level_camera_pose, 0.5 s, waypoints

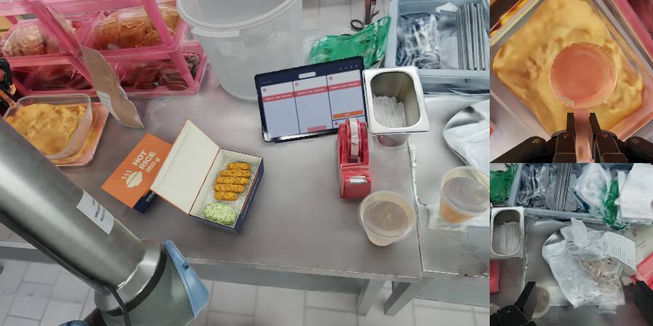R 375 268 275, 9 87 48, 99 -2 -14, 87. L -718 516 586, 0 100 0, 75 0 66, 13. Camera 689, -18 84 52, 98 21 0
R594567319509587548599498486087 L320629396500600500575500566013

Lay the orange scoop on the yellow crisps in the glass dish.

L322647395500600500575500566000
